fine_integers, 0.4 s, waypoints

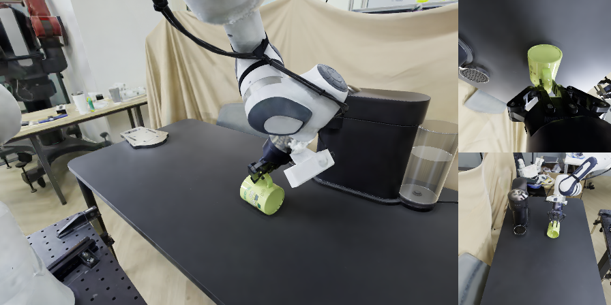R 545 -49 98, 6 53 -84, -99 12 1, 23. Camera 89 -421 472, 61 65 -45, 71 -71 -6
54476,-4885,9846,-17662,20046,5208,2291

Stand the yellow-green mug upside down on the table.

54775,-4829,12282,-18032,20547,4454,0
